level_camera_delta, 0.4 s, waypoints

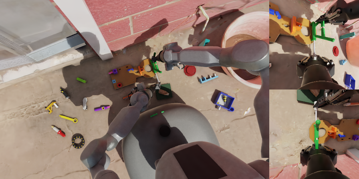R 123 1093 265, -25 96 14, -94 -20 -29, 12. L 166 1120 106, 48 78 40, 77 -59 24, 15. Camera 1142, 0 100 5, 100 0 0

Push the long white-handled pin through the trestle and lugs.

R501501496499500500488 L489498531501499500485
